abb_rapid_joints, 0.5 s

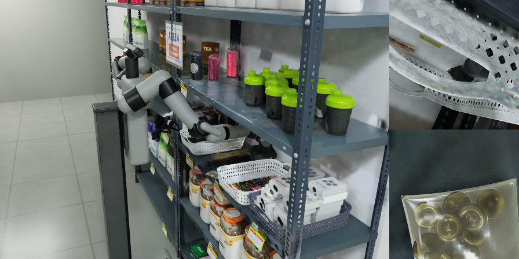R joints -30 14 -14 -65 -39 17 -76, 593 -172 14, 11 35 -93, 97 -23 3, 86. L joints -40 89 -119 -141 -118 49 -40, 237 172 116, 78 -3 -63, -30 86 -41, 89. Camera -354 -1634 815, 35 87 -34, 93 -37 0
T_ROB_R: MoveAbsJ [-30.0,14.5,-13.6,-64.7,-39.1,16.7,-76.3], vmax, fine, tool0;
T_ROB_R: g_MoveTo 85.7;
T_ROB_L: MoveAbsJ [-40.2,89.2,-118.5,-141.0,-118.2,49.1,-40.4], vmax, fine, tool0;
T_ROB_L: g_MoveTo 89.2;

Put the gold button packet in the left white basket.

T_ROB_R: MoveAbsJ [-31.2,13.1,-12.8,-61.7,-40.2,15.8,-76.7], vmax, fine, tool0;
T_ROB_R: g_MoveTo 44.9;
